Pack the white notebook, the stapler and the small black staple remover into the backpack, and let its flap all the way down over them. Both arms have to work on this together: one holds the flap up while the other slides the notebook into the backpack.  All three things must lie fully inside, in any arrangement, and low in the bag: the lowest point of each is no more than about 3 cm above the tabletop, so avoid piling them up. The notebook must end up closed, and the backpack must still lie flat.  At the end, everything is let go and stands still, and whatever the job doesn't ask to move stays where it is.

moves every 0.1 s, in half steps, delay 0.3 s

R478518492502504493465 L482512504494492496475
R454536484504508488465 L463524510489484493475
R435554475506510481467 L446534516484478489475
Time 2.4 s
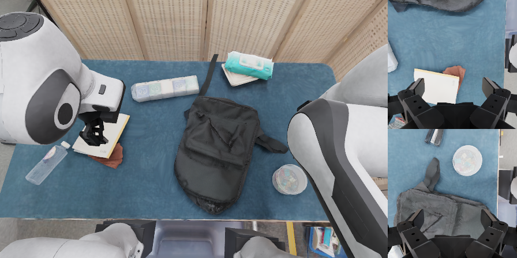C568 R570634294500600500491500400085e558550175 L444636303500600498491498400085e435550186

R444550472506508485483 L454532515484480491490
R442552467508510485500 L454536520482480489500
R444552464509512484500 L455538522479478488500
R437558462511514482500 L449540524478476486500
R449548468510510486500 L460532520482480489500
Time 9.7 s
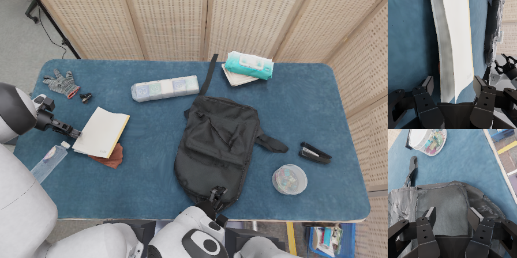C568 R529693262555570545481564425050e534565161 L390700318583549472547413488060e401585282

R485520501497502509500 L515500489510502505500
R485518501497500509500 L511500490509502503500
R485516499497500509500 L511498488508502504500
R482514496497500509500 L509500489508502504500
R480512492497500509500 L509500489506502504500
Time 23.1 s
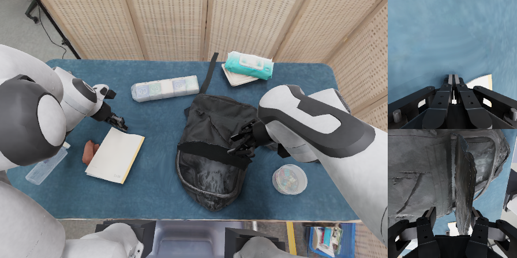C568 R535669301443582493472472408050e562542213 L430707330544588484583453471001e432559270

L509462520
L508426518500494494499
L506394513499490490499
L493384492499482484499
L475386470498476482499
L458416443497474480499
L452442425497470478499
L454462425497472478499
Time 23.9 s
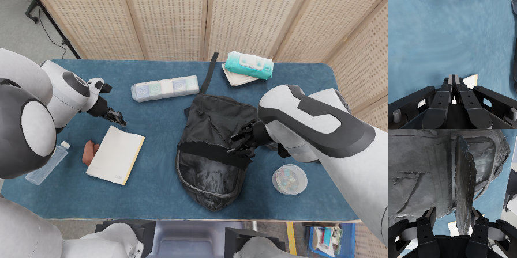C568 R535669301443582493472472408050e562542213 L431697331550586486582449473001e431556264

L456472426498474475499
L458474432500474475499
L457474436500474475499
L456472437502474474499
L454470437502474476499
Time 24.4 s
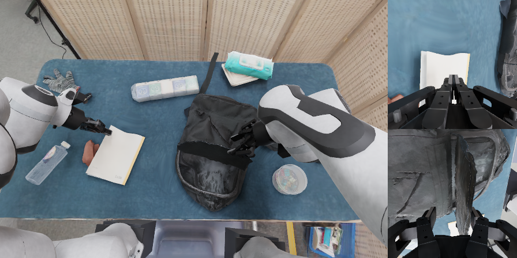C568 R535669301443582493472472408050e562542213 L420690317561579493578439488001e426550254

L452470440504474475499
L452470440504474475499
L450470439504474475499
L451472443502474476499
L454482446503476478499
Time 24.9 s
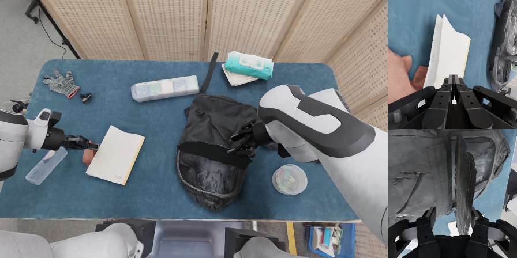C568 R535669301443582493472472408050e562542213 L411688302571570502570429500001e420549249

L460492450502480482499
L466500456501484485499
L475504470500490487499
L480510479499492490499
L484514484499494490499
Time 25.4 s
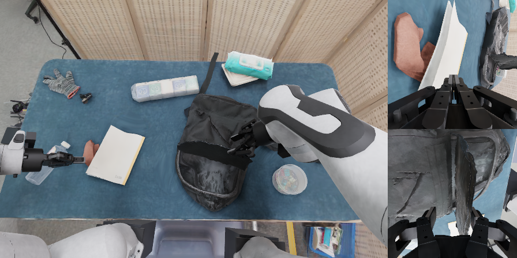C568 R535669301443582493472472408050e562542213 L403686289578561515560420509001e415549246

L485514488499496492499
L484512491499496492499
L483510493502496493499
L482508496502494493499
L482508496502494493499
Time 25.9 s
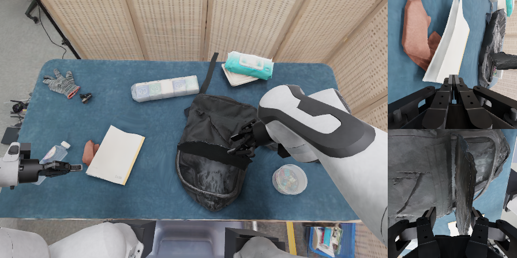C568 R535669301443582493472472408050e562542213 L401688283580557518556418512001e412551247

L482506498502494493499
L484502503502496493499
L484500508501498496499
L485498511
L483496512
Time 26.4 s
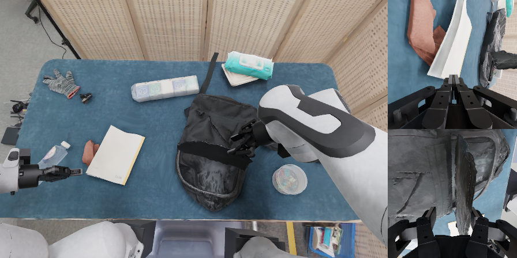C568 R535669301443582493472472408050e562542213 L401690280581556519554417513001e410552249

L483496512
L485498511
L486500509
L493502504
L496502501
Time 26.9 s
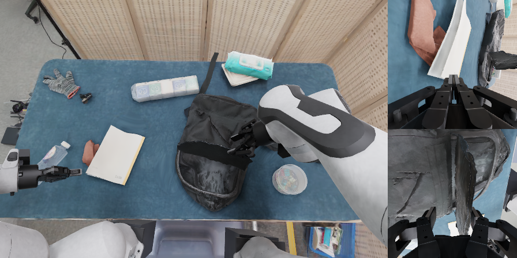C568 R535669301443582493472472408050e562542213 L400690281581555520553417513001e409553249

hold
hold
hold
hold
hold
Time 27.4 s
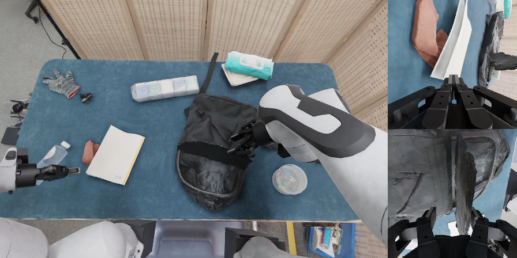C568 R535669301443582493472472408050e562542213 L398691282581554520553416514001e408554251

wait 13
L504500499
L503500497
L503500497
hold
hold
hold
hold
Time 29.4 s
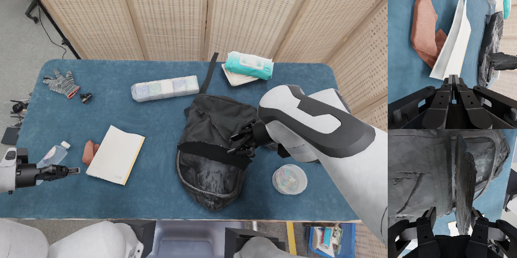C568 R535669301443582493472472408050e562542213 L399690282581554520553416513001e408554251

L500502500500500500540
L500502500500500500540
L500502500500500500540
L500502500500500500540
L500502500500500500535
L500502500500500500522
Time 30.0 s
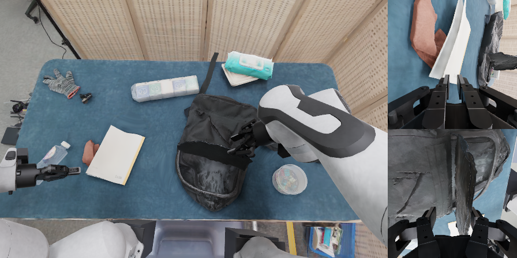C568 R535669301443582493472472408050e562542213 L399690282581554520553416513019e409553250

L498502501500500500510
hold
hold
hold
hold
